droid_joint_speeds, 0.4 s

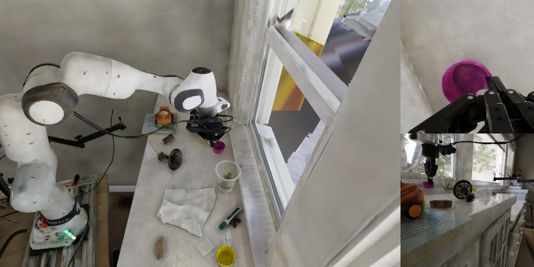R joints 2 13 3 -104 -8 125 -45, 651 30 79, 13 -10 -99, -81 57 -16, 4. Camera 375 -617 753, 24 71 -66, 95 -32 0

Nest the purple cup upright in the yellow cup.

[-0.08, -0.38, -0.08, -0.20, -0.01, -0.22, 0.24, 0.99]
